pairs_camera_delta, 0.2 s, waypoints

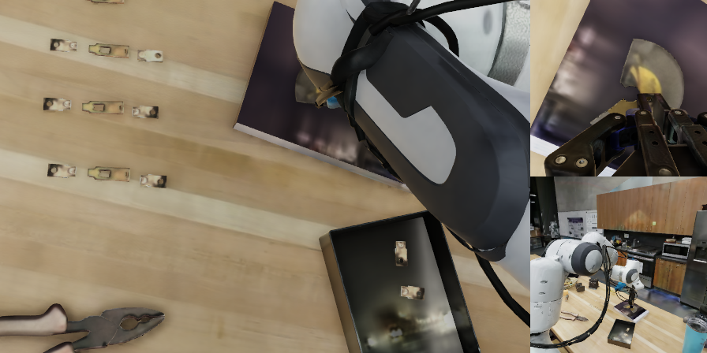R 87 -105 772, -25 26 93, -22 -95 21, 11. Camera 695, 26 -28 -92

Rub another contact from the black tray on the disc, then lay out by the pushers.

position x=-19 y=+1 z=+1 rotation rx=+8.4 ry=-9.7 rz=-32.8 grip=-11
